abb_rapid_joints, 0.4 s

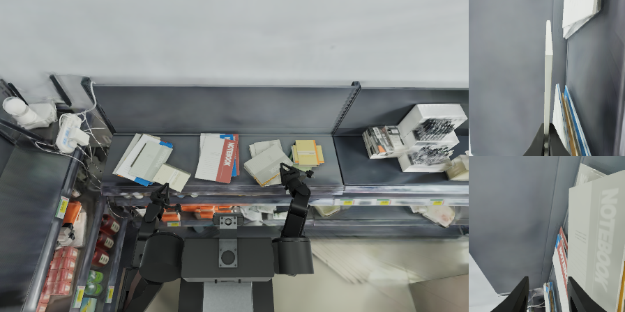R joints -7 7 -19 -124 -84 -50 48, 435 -249 123, 90 40 -19, -17 -9 -98, 33. L joints -20 -25 9 120 -63 -12 11, 362 278 77, 96 -27 -3, -3 1 -100, 3. Camera -149 4 1238, 50 -3 -87, -1 -100 3
T_ROB_R: MoveAbsJ [-7.0,6.5,-18.6,-123.6,-83.6,-50.2,47.8], vmax, fine, tool0;
T_ROB_R: g_MoveTo 33.5;
T_ROB_L: MoveAbsJ [-20.4,-25.0,8.6,119.6,-63.3,-11.8,10.5], vmax, fine, tool0;
T_ROB_L: g_MoveTo 3.1;

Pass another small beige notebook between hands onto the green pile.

T_ROB_R: MoveAbsJ [-4.9,2.6,-10.4,-118.8,-88.5,-36.2,53.2], vmax, fine, tool0;
T_ROB_R: g_MoveTo 33.8;
T_ROB_L: MoveAbsJ [-5.1,-19.9,-8.0,121.7,-69.5,-22.0,4.5], vmax, fine, tool0;
T_ROB_L: g_MoveTo 0.0;
